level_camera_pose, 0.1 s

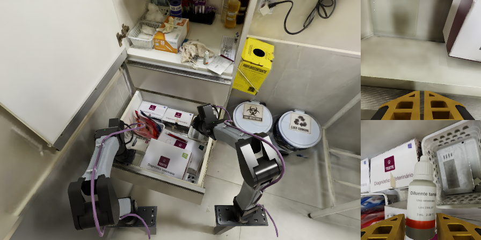R 75 829 537, -22 78 58, 78 50 -38, 25. L -251 810 332, 0 100 2, 98 1 -17, 0. Camera 590, -1 83 56, 100 2 0
R519707384478578558578550462025 L437703333500600502598501483000

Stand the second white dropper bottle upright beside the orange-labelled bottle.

R523686381447558562568573489000
